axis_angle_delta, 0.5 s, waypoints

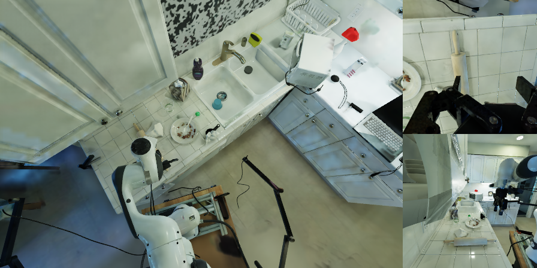R 349 55 309, 4 20 -98, -26 95 18, 82. Camera 128 -179 1258, 29 -9 -95, -31 -95 0

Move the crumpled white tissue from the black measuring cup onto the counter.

position: 2.7 -9.6 -3.0; rotation: -0.92 0.03 -0.39 3.5; gripper: 7.8
